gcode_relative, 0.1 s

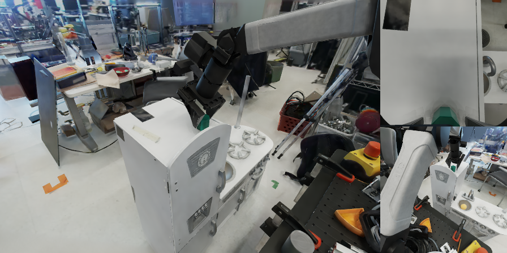R 550 97 683, 47 2 -88, 4 -100 0, 63. Camera 232 460 997, 59 -57 -57, -69 -72 1

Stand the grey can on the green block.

G91 G1 X-4.6 Y0.5 Z20.7 A0.2 B-1.8 C0.4 S61.5
